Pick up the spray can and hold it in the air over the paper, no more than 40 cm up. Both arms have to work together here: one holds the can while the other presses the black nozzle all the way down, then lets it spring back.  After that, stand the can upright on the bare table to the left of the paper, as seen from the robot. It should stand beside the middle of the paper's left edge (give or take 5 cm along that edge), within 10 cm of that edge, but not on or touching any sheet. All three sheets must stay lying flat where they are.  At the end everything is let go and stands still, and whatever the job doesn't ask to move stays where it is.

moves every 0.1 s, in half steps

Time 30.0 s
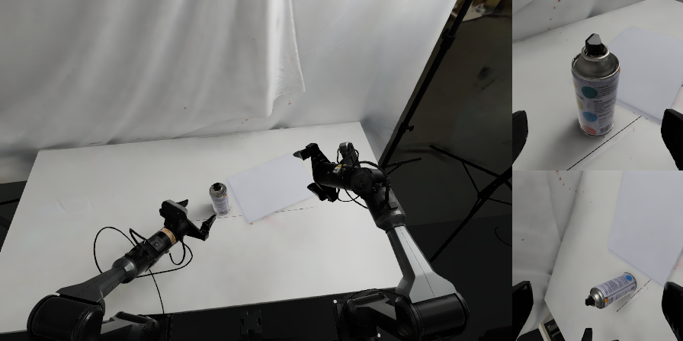C555 R531667372451566557540575447099 L454705362547542577586499448099

hold
hold
hold
hold
hold
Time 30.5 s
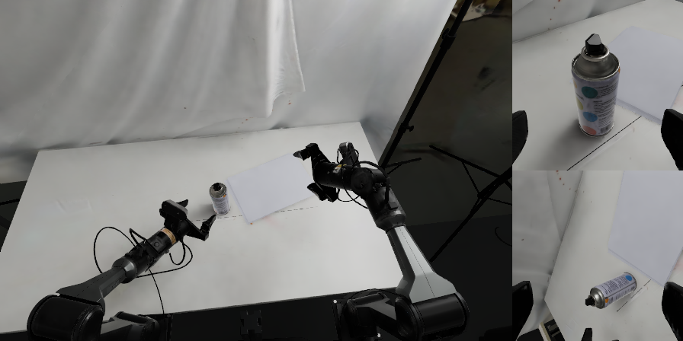C555 R531667372451566557540575447099 L454705362547542577586499448099

hold
hold
hold
hold
hold
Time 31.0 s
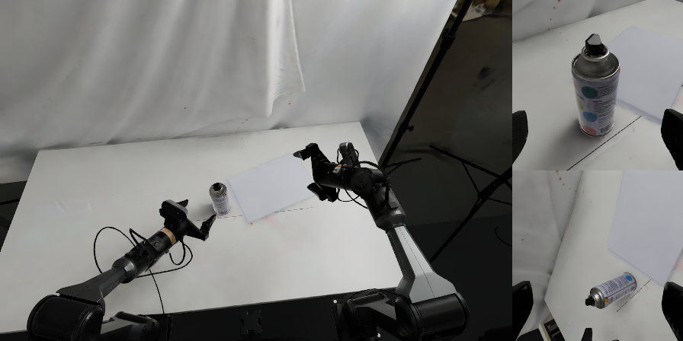C555 R531667372451566557540575447099 L454705362547542577586499448099

done
